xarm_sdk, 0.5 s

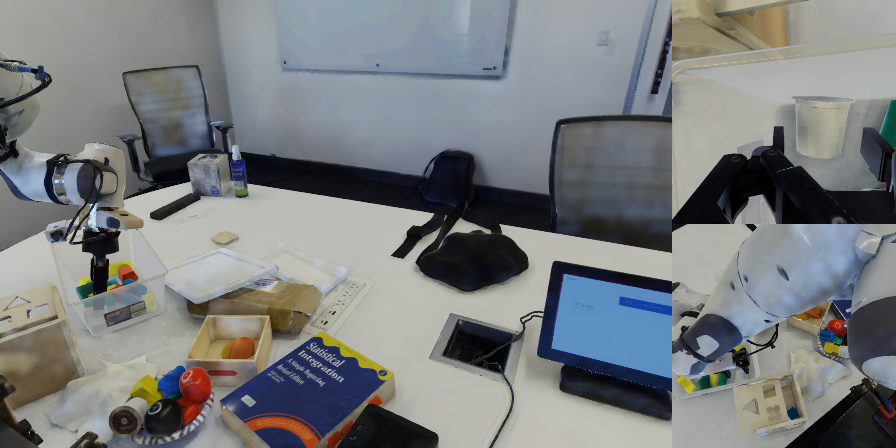R 511 328 53, -39 -7 -92, 51 82 -28, 60. Camera 38 -536 631, 79 43 -44, 46 -89 -3
arm.set_servo_cartesian([511.4, 328.4, 52.5, -163.3, -16.2, 143.4])
arm.set_gripper_position(583)

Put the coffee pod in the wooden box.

arm.set_servo_cartesian([505.9, 328.3, 34.9, -163.9, -16.0, 144.1])
arm.set_gripper_position(582)
